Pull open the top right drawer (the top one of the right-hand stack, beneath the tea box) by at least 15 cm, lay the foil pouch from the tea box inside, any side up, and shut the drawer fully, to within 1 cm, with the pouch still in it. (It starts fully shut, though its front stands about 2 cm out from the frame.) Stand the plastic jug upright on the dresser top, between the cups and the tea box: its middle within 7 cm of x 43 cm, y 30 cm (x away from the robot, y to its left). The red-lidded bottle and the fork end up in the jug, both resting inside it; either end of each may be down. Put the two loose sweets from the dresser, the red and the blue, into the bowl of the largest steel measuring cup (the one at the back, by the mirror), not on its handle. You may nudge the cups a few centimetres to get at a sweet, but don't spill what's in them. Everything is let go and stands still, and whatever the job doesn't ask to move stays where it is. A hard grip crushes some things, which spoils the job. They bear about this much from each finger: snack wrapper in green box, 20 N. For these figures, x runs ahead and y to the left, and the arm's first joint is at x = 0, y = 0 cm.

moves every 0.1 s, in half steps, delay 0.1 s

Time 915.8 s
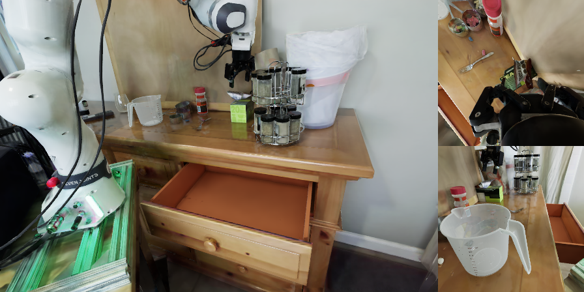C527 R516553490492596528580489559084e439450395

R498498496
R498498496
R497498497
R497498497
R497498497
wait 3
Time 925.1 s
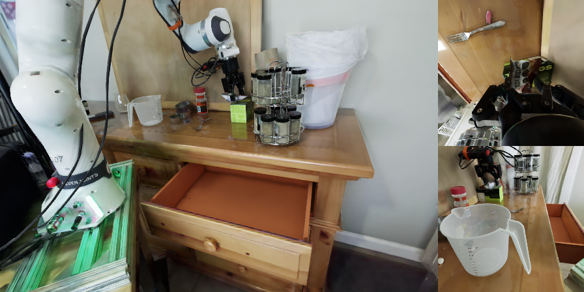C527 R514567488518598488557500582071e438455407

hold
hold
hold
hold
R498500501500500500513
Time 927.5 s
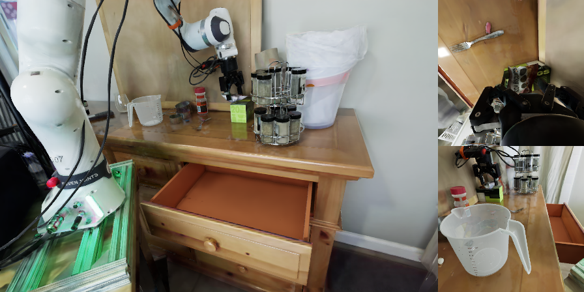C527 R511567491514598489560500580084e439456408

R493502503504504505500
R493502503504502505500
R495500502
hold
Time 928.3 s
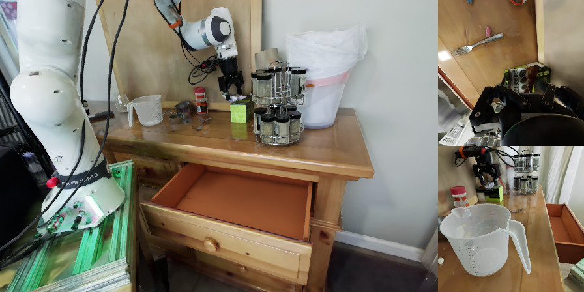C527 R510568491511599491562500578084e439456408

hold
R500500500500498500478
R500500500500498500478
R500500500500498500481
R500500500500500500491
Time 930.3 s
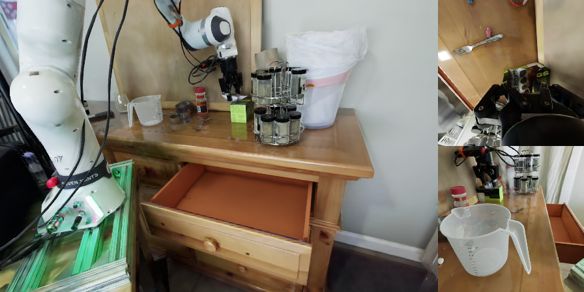C527 R510567491511599491562500579062e439456408

R480470472
R477474469
R477476469
R477478469
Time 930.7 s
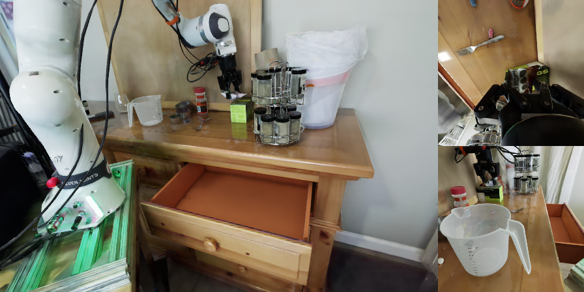C527 R509565490511599492562499578062e437454406

R478478471
R482482475
R486484478
R487488482
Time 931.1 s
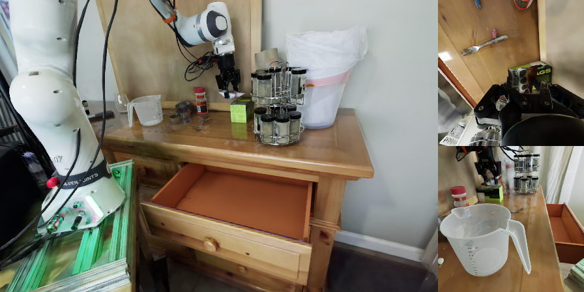C527 R507563488511599491562500578062e435452405

R491488484
R492490486
R492488486
R491490489
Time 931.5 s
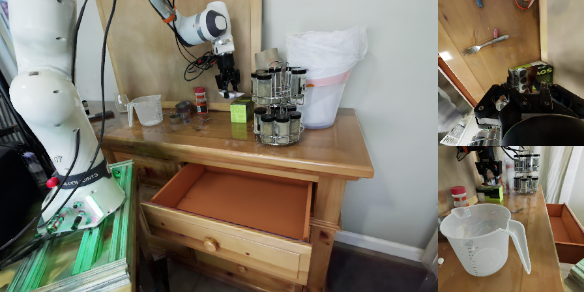C527 R507563487511599491562500578062e435451404

R492490493
R494494496
R497498497
hold
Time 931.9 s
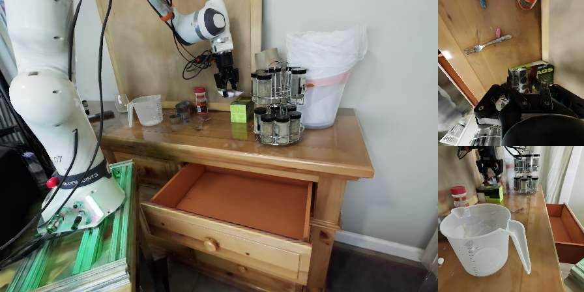C527 R506561486512599491561500579062e433450403

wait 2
R502502504
R502502504
R502502504
R502502504
R502502504
R502502504
R502502504
R502502504
R502502504
R502502504
R502502504
R503502503
R503500503
R503500503
R503498503
hold
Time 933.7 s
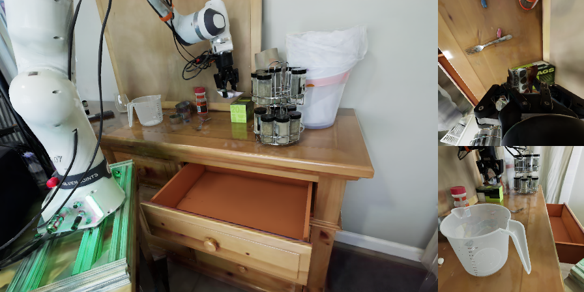C527 R506562486511599491561500579062e433450403

hold
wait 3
R478494479
R456488461500498500500
R452488456
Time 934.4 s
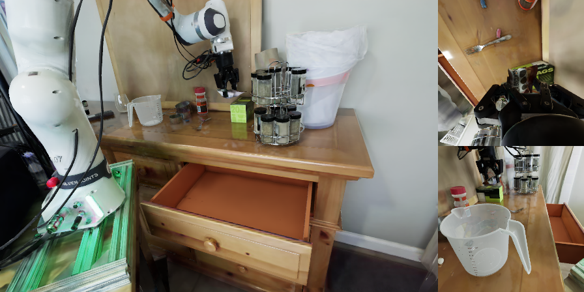C527 R506562486511599491562500579062e433450403

R445484437500490500500
R443480423501484502500
R451484410503472503500
R458488403503462503500
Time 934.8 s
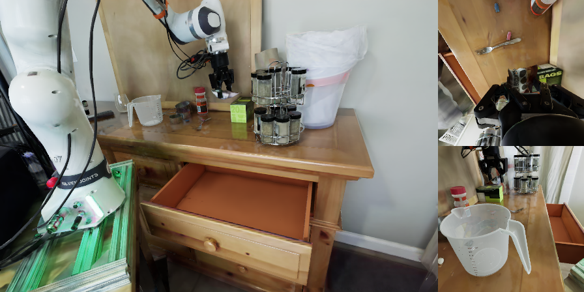C527 R499561480508599490558503582062e429447399

R468494400503454503500
R474500400503450503500
R478502402504448505500
R480504403504446505500
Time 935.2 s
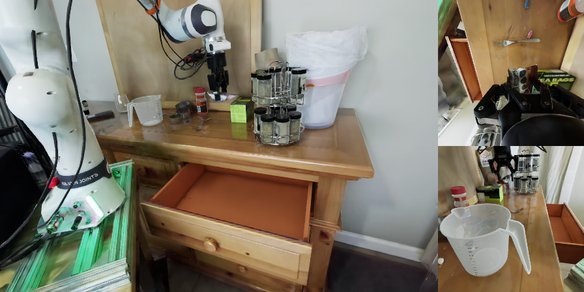C527 R496560469505600492538505592062e422443393

R483502404504446505500
R484502406506446504500
R484502406506446504500
R484502406506446504500
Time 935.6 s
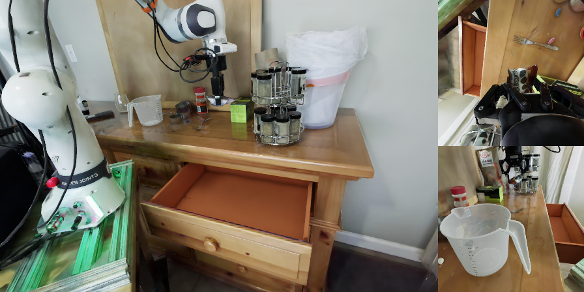C527 R495561457501600494511506599062e417441389

R484502406503446503500
R484502406503446503500
R484502406503446503500
R484502406504446505500
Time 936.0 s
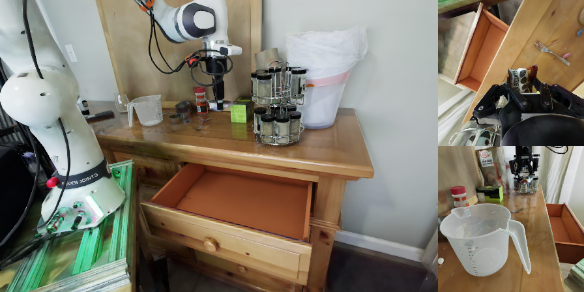C527 R494562445497600495482504598062e413440385

R487504403506450504500
R487504398506454504500
R491506394507462501500
R494508391507468501500
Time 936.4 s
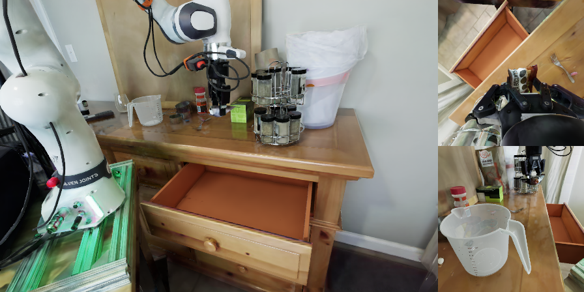C527 R494563433493600496458501591062e410439382

R495506417506478499500
R500508419509484496500
R504510417511486495500
R505510423510490493500
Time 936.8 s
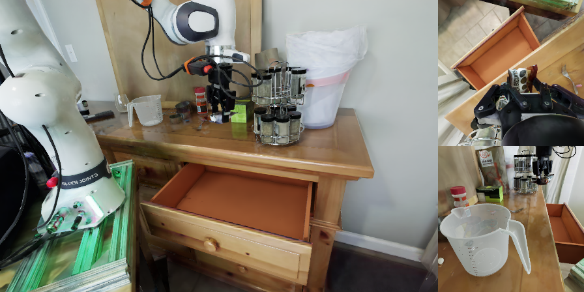C527 R495565422491600497448498586062e408438379

R509512414510494493500
R512514411512496492500
R513514413512498492500
R513514408512500492500
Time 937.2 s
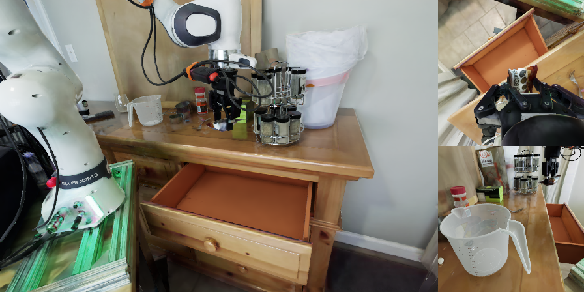C527 R498567409491600501445494583062e408438376

R515514407512500492500
R515514412512500492500
R518522413514500492500
R520532414512500492500
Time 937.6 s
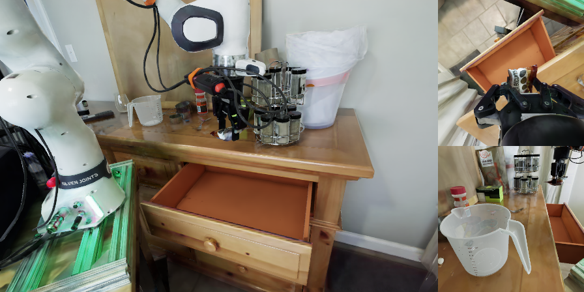C527 R501568396491599507445490583062e408438374

R516534429510500493500
R518554439508502494500
R520570447506500495500
R516564462505500496500
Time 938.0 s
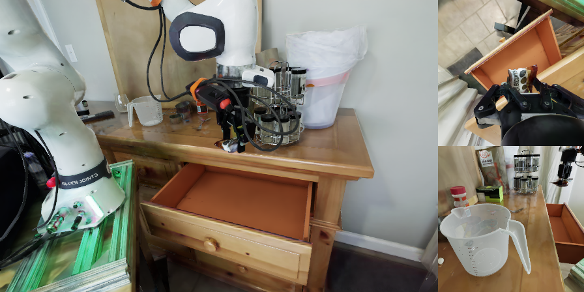C527 R504573385493599512445486582062e412439373

R514576474
R515582484
R517584488
R513564490
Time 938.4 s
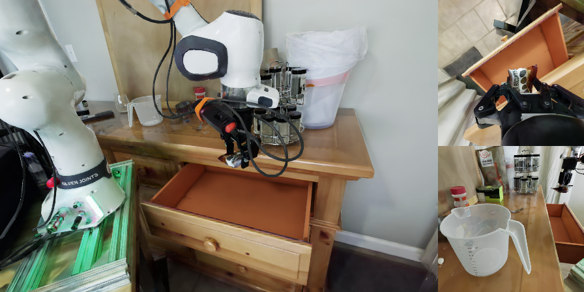C527 R506583382493599515445484582062e421440374

R515556493
R516546497
R516542501499500494500
R513538501498500495500
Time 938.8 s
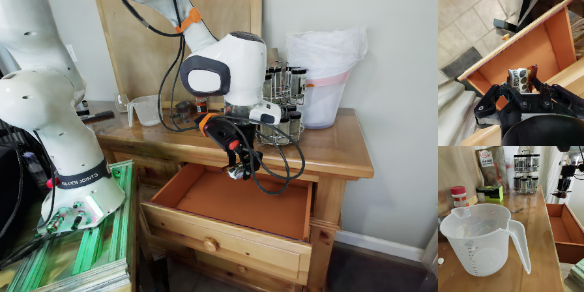C527 R506591381492599515445483582062e429443376

R511534500498500495500
R510530498498500495500
R510526498498500495500
R510524498498500495500
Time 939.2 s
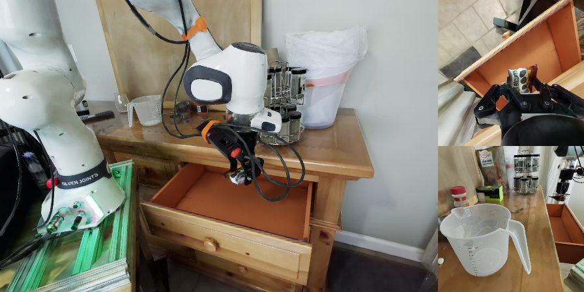C527 R507595382492599515445484582062e433445377

R510522498498500495500
R510520498499500494500
R509514496499500494500
R508510494
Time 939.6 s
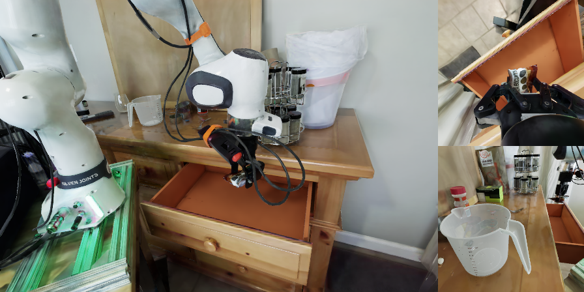C527 R507599382492599515445484582062e436446378

R506506493
R506502493
R506502493
R506502493
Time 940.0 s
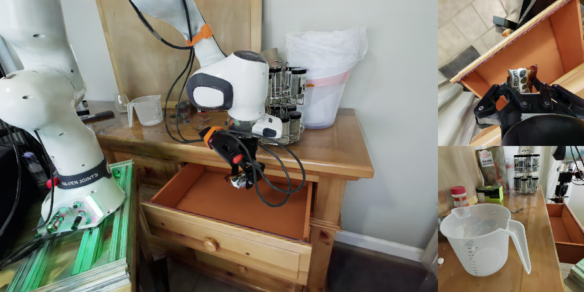C527 R508599382493599515445484582062e437446379

R502502495
R498502495
R494502496
R493500499
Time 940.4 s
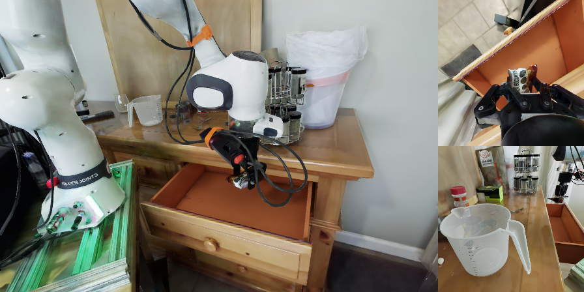C527 R509599382495599514445485582062e437446379

R493500499
R496498500
R498496501
R498496501
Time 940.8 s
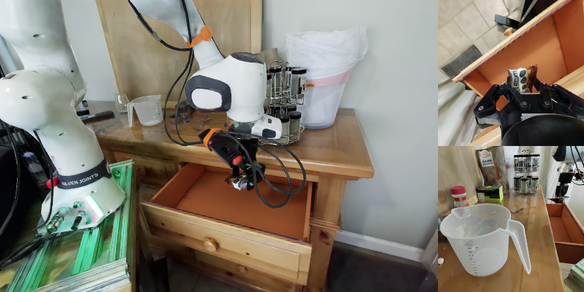C527 R508600382495599514445486582062e437447379

R500496500
R500496500
R500496500
R501496502
R501496502
R499496503
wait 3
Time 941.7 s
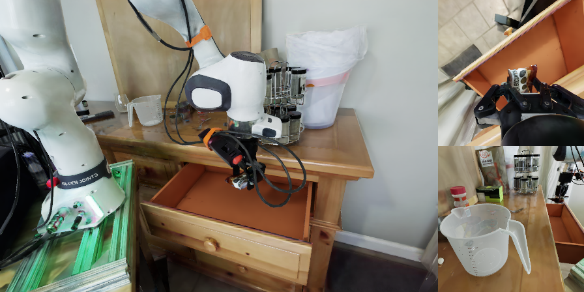C527 R509600382495599514445486582062e437446379

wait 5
R505528502
R511558504
R515578504
R520600500
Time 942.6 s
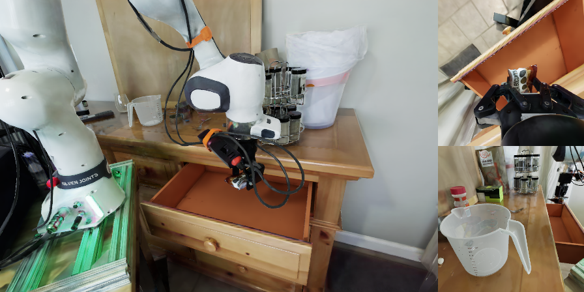C527 R508601383495599515445485582062e438447379

R525614497
R530606498
R531610495
R531614495
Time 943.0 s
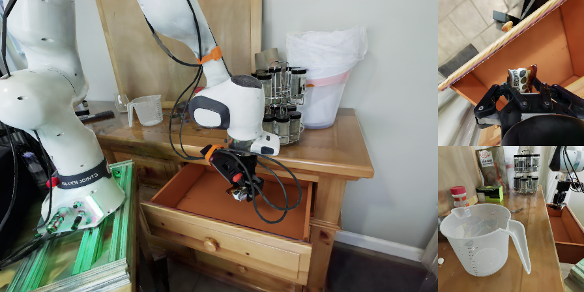C527 R508613383495599515445485582062e448453380

R528596494
R528602494
R528604494
R527594497
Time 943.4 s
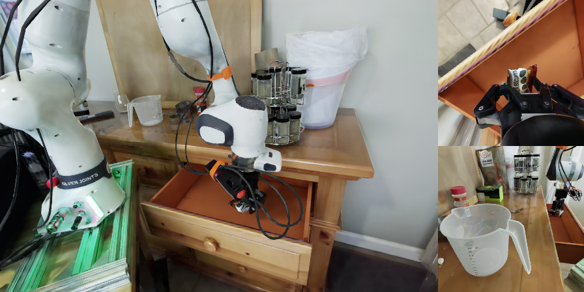C527 R509624383495599514445485582062e457460380

R524592496
R523584496
R521576497
R521568497
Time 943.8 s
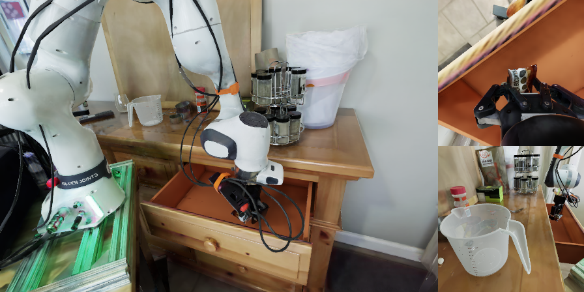C527 R511635382494599514445485582062e465469378

R519560498
R516552497
R514546498
R514544498
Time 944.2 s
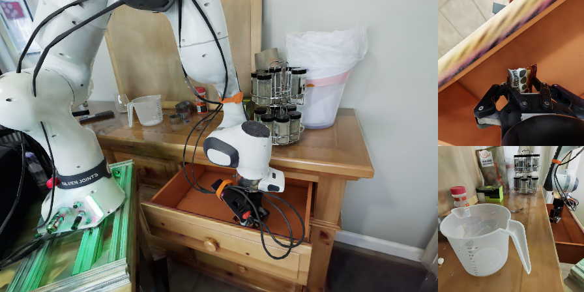C527 R512640382494599514445485582062e468474378

R513544499
R513544499
R510540498
R510534498
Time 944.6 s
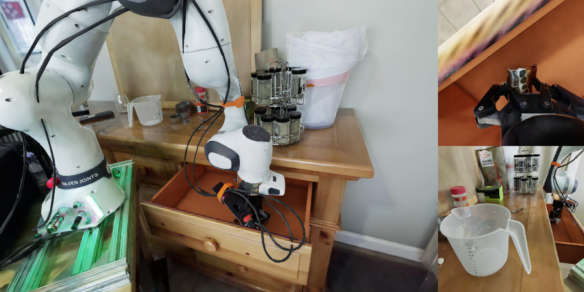C527 R512643382494599514445485582062e470476377

R510528498
R510524498
R510524498
R507522497
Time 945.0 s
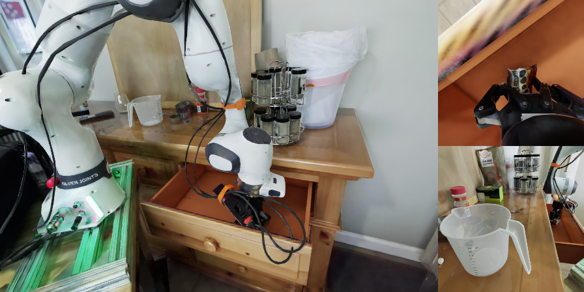C527 R513644382495599514445485582062e471478377

R505518498
R502510499
hold
hold
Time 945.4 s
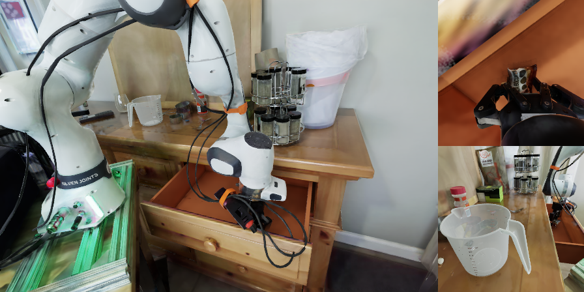C527 R513647382495599514445485582062e472480377

R500494500
R500494500
R498494501
R497494499
R497494499
R497494499
R497494499
R497494499
R497494499
R497496499
R496496500
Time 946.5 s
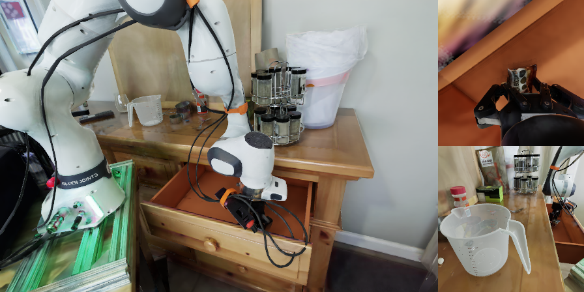C527 R514647382495599514445486582062e472481377

R496498500
R494498501
R496498500
R496498500
hold
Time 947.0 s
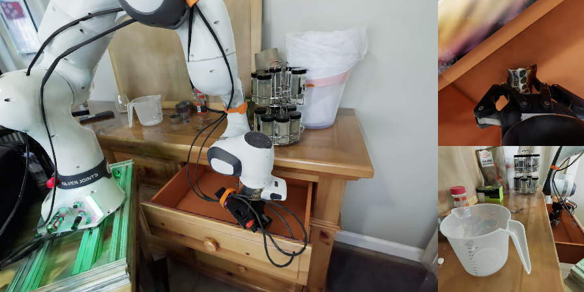C527 R513647382495599514445486582062e472480377

hold
hold
hold
R500502500500500500516
R500502500500500500516
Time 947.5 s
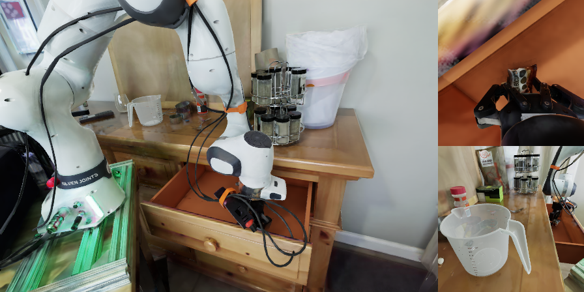C527 R513647382495599514445485582064e472480377

R500502500500500500513
hold
hold
hold
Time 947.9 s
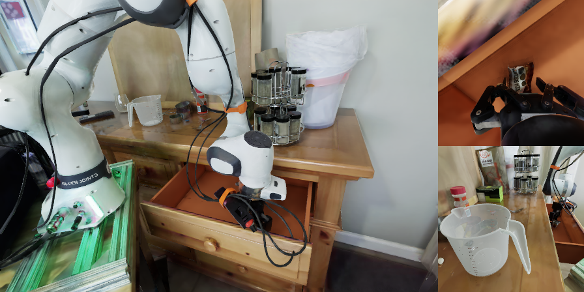C527 R513647382495599514445486582078e471479377

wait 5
R499460498
R498420496
R497382493
R494354492
R489342490
R483340492
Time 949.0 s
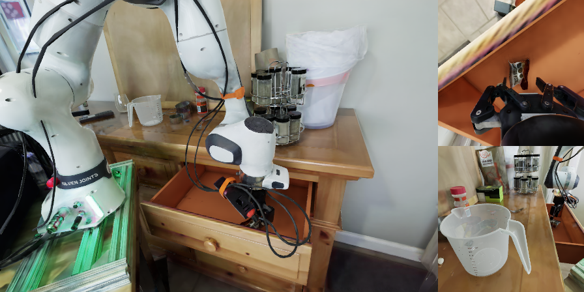C527 R515634381496599515444485582078e465470377

R471358485501498502500
R461374476505496502500
R446408454513492501500
R436436437520488500500
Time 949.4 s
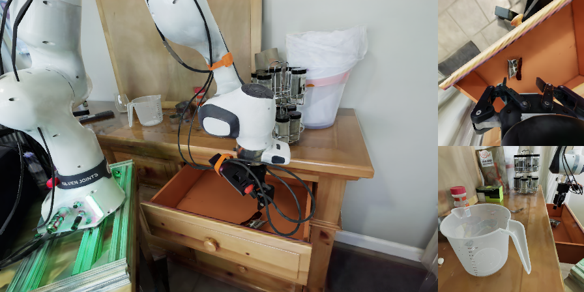C527 R513614379496598517443483581078e451456376

R443460438519488498500
R443476438523488496500
R446482443524486496500
R449486451526484495500
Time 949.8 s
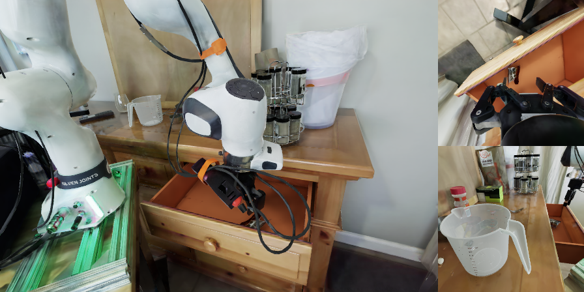C527 R505609369495597525440477576078e444450370

R450484444528484494500
R449484442530482493500
R456484446528484494500
R454498446532484492500
